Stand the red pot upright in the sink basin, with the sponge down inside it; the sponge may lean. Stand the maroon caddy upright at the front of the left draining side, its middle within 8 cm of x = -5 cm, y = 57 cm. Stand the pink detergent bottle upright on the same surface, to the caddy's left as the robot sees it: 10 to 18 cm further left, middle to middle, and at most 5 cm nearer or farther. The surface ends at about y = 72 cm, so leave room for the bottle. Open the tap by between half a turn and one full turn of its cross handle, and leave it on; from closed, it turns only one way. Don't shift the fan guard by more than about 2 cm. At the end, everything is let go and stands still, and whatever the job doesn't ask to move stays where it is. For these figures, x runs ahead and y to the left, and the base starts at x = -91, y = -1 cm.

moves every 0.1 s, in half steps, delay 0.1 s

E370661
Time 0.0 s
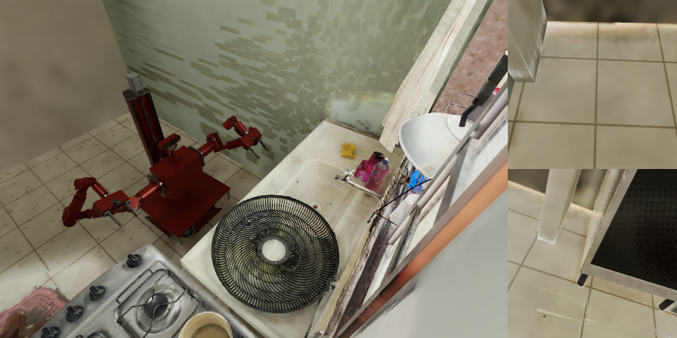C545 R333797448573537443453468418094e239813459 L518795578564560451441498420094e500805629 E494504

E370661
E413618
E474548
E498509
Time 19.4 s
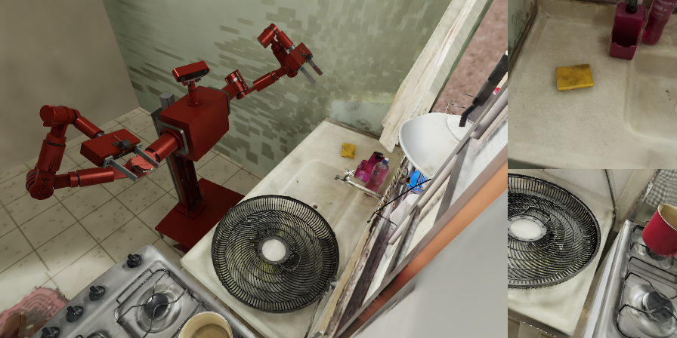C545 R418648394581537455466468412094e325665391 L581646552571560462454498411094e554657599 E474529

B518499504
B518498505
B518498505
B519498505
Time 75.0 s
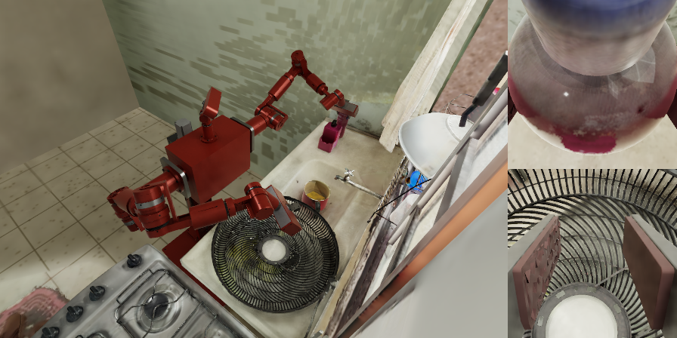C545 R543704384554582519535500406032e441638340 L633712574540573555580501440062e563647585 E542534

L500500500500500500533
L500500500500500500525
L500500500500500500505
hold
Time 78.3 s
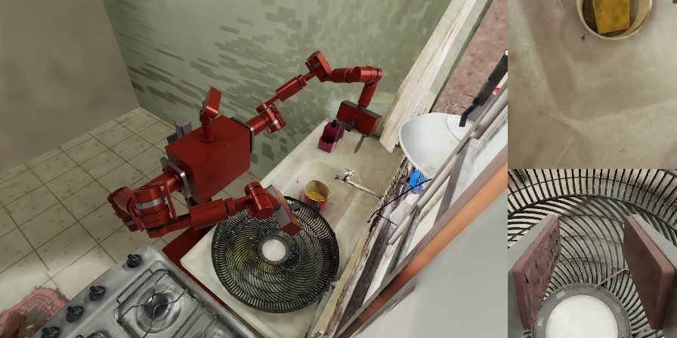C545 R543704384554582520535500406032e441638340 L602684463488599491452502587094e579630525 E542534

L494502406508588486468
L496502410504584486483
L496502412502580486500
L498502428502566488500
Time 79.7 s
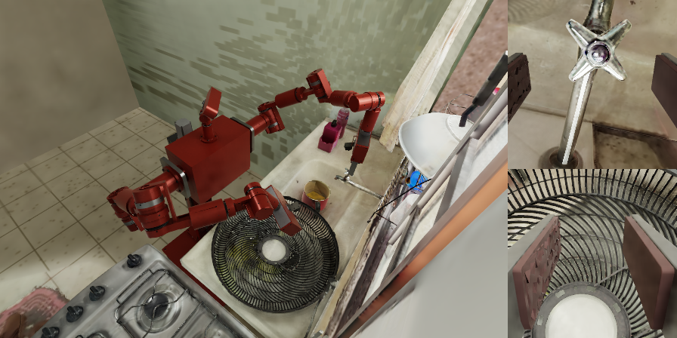C545 R543704384554582519534500406032e441638340 L600687436501600500539500592063e573633492 E542534

L500536506
L500532504
L500526502
L500522500
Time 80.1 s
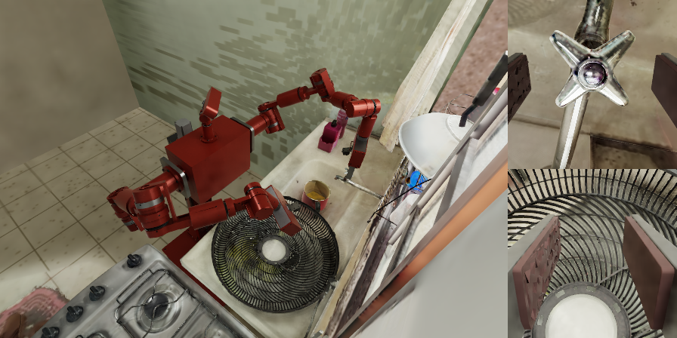C545 R543704384554582519534500406032e441638340 L600694437501600500539500592063e577635497 E542534

L500512500
hold
hold
hold
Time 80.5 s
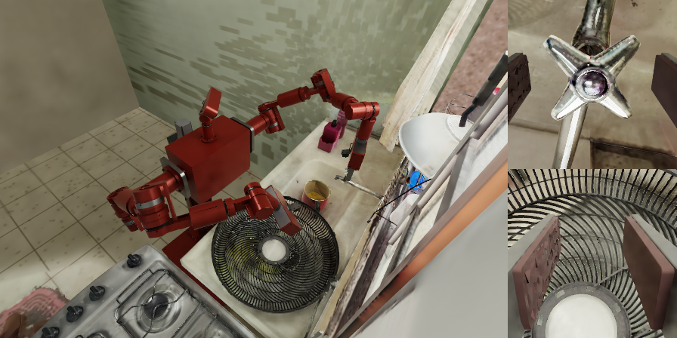C545 R543704384554582519534500406032e441638340 L600696437500600500539500592063e579636498 E542534

L504500500500498500487
L506500498500498500487
L508500498500500500495
L506502498
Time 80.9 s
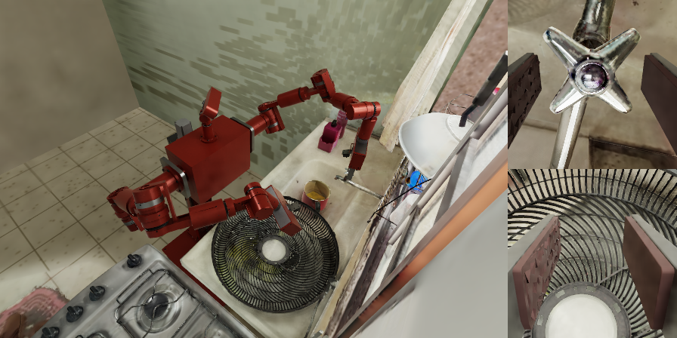C545 R543704384554582519534500406032e441638340 L601696437500600500538500593052e578636497 E542534

L504502500500500500460
L502500500500500500460
L500500500500500500462
L500502500500500500462
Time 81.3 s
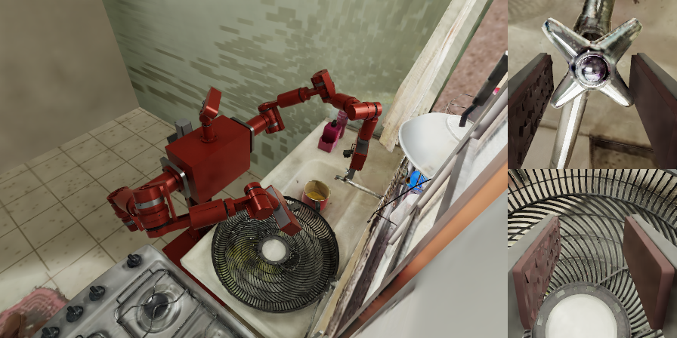C545 R543704384554582519534500406032e441638340 L602696437500600500538500593039e578636497 E542534

L500502502500500500462
L500500500500476500490
L500500500500452500490
L500500500500432500490
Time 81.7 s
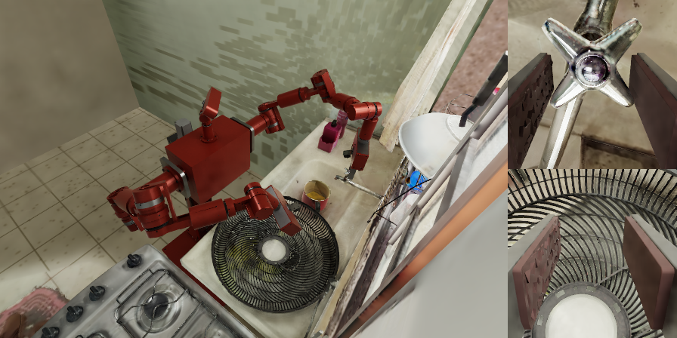C545 R543704384554582519534500406032e441638340 L602696437500600500526500597039e578636497 E542534

L500502500500420500490
L500502500500412500490
L500500498500406500490
L500500498498406500490
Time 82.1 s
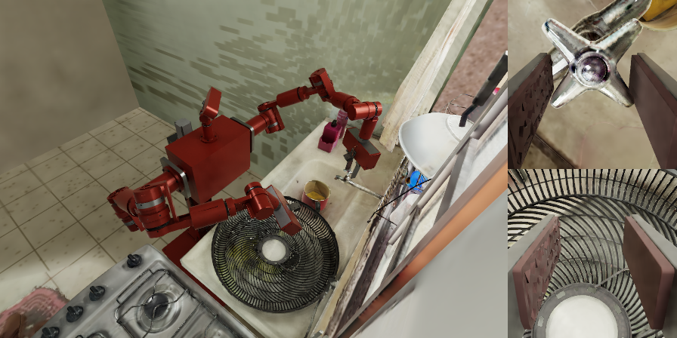C545 R544704384554582520535500406032e441638340 L602696439499600501455499589039e577634498 E542534

L500500498498406500490
L500500496498406500490e486486496
L502502496500406498490
L504500494500404498490
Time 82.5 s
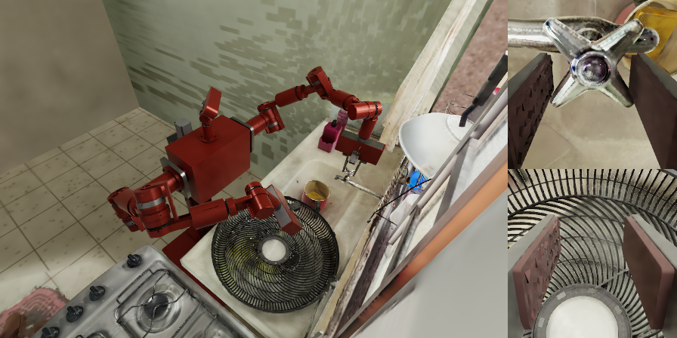C545 R544704385554582520535500406032e442638340 L601696440498600502411498546039e575632498 E542534

L504500494498404498490
L506500494498404498490
L506500494498404498490
L508502494498402496490
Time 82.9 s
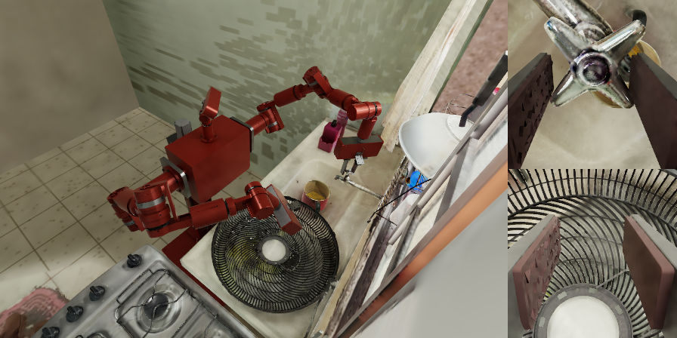C545 R543704385554582520535500406032e442638340 L599696440497600503405498468039e572630497 E542534

L508500494498402496490
L506500496498404498464
L506500498500406498464
L508500498500404498464
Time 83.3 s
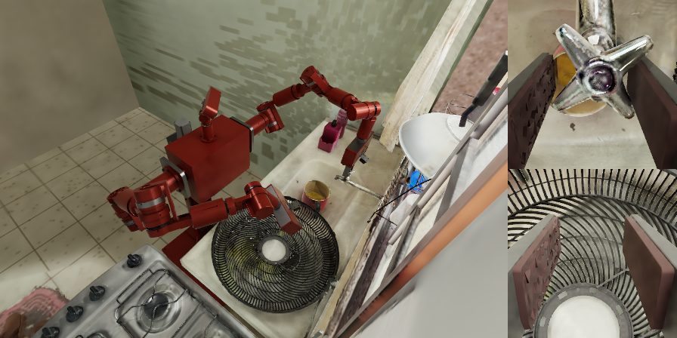C545 R543704385554582520535500406032e441638340 L599696439497600501444499417035e570628496 E542534

L510500500500404496468
L506500500500410498469
L506502500500414498469e500500502
L508502500500428498469e502502502
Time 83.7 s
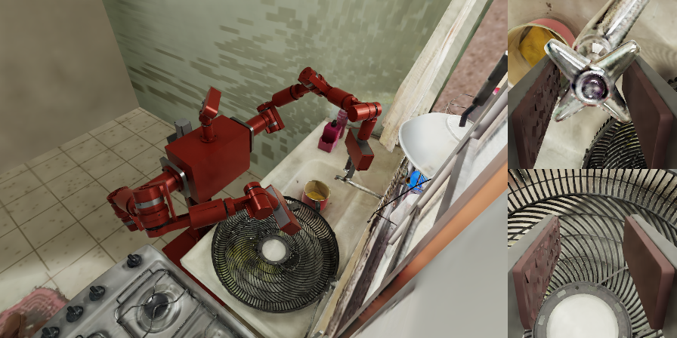C545 R543704384554582519534500406032e441638340 L599696438498600501511501401031e568627495 E542534

L508500500500442498490
L506500500500468498490
L506500500500494498490
L508500500
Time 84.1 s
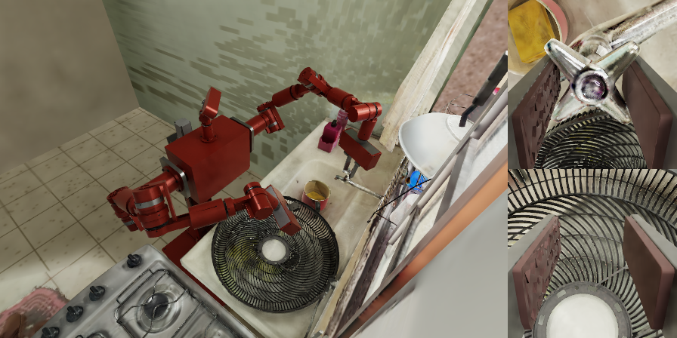C545 R543704384554582519534500406032e441638340 L599696438498600501543502410031e568627494 E542534

L508502500
L506502500
L506500500
L508500500
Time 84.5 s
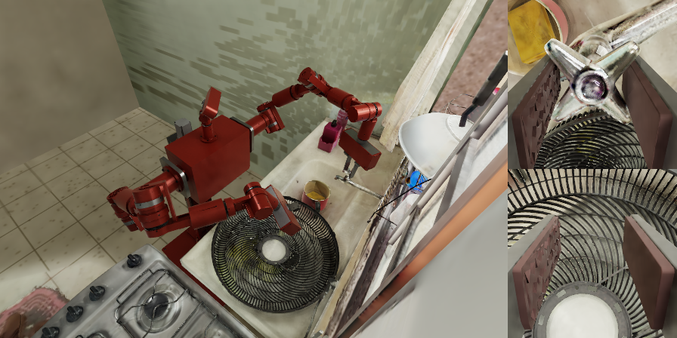C545 R543704384554582519534500406032e441638340 L599696438498600501543502410031e568627494 E542534

L508500500
L506500500
L506500500
L508500500
L508502500
L506502500
L506500500498498498529
L508500500498498498529
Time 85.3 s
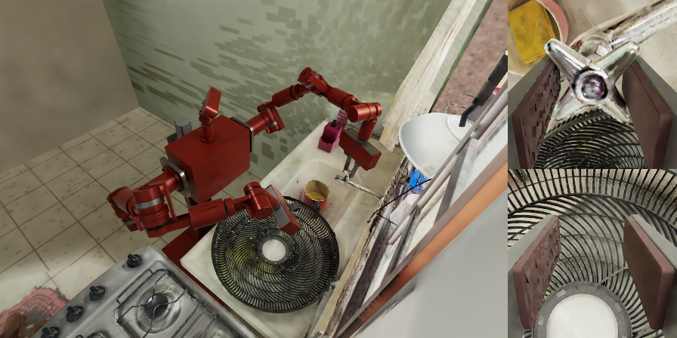C545 R543704384554582519534500406032e441638340 L600696437498600501543501410035e568627494 E542534

L508500500500500498522
hold
hold
hold
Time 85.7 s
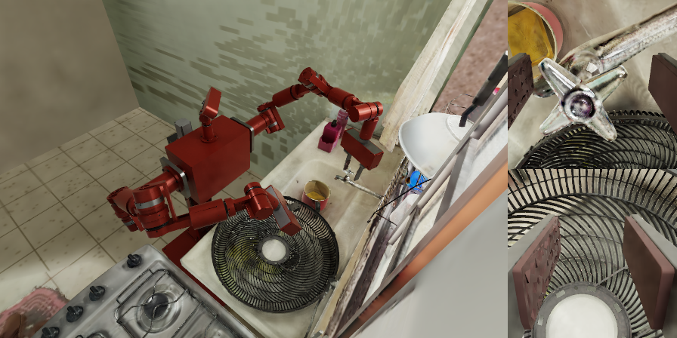C545 R543704384554582519534500406032e441638340 L602696437500600500544500410060e568627494 E542534

hold
L496484500
L492466502
L478456502
L468452502
L458454502
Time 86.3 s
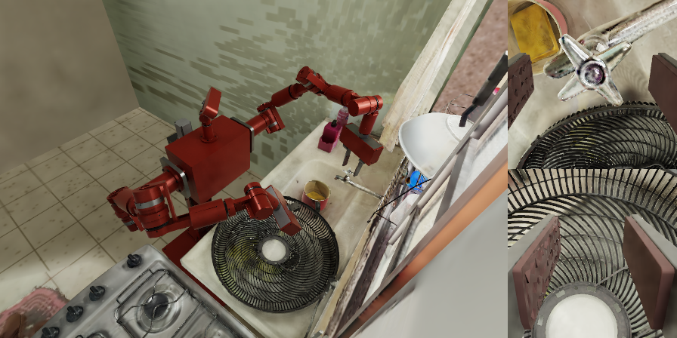C545 R543704384554582519534500406032e441638340 L598687438500600500543500410060e565624494 E542534

L450458504
L450466504
L454474504
L476486502
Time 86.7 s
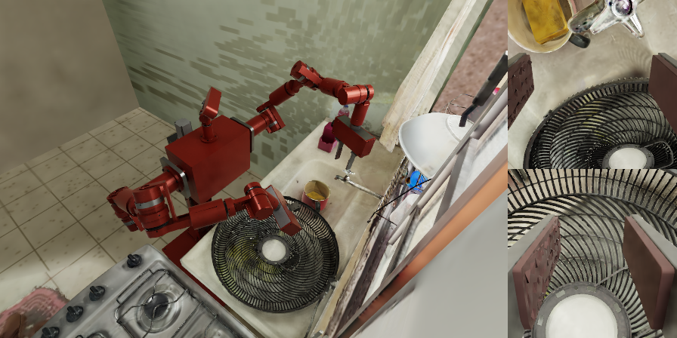C545 R543704384554582519534500406032e441638340 L589681439500600500544500410060e560621496 E542534

L494496500
hold
hold
hold
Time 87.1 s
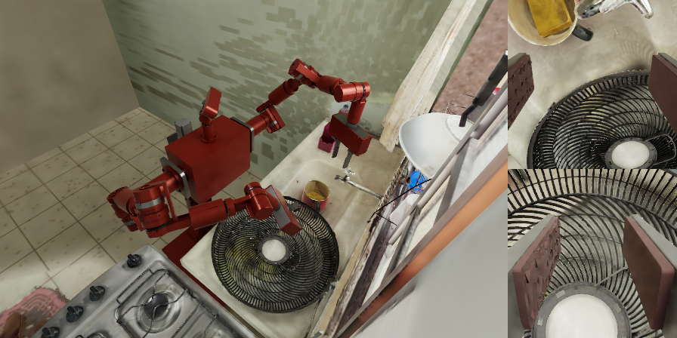C545 R543704384554582519534500406032e441638340 L587679439500600500543500410060e559619497 E542534

hold
hold
hold
hold
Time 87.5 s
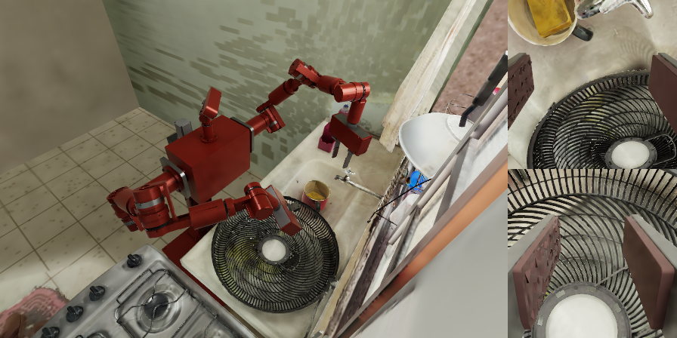C545 R543704384554582519534500406032e441638340 L587679439500600500543500410060e559619497 E542534

hold
hold
hold
hold
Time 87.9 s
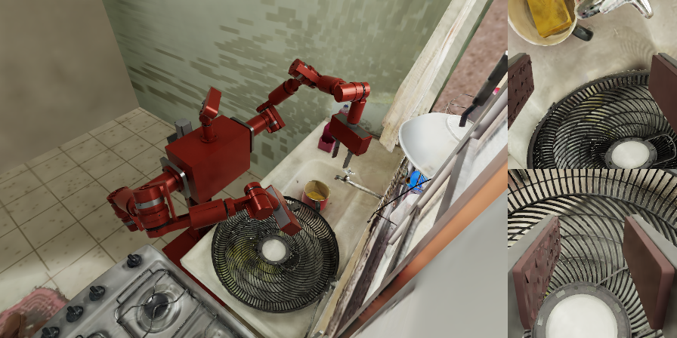C545 R543704384554582519534500406032e441638340 L587679439500600500543500410060e559619497 E542534

hold
hold
hold
hold
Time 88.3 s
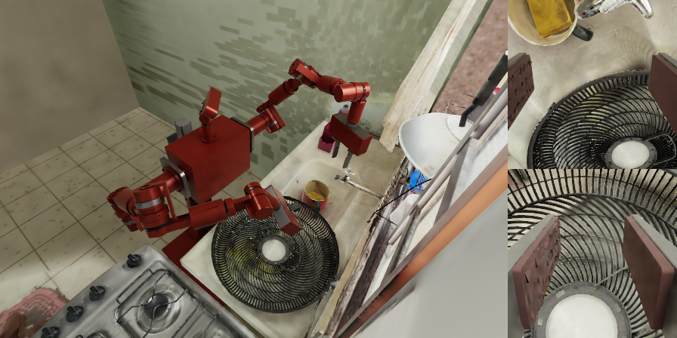C545 R543704384554582519534500406032e441638340 L587679439500600500543500410060e559619497 E542534

done
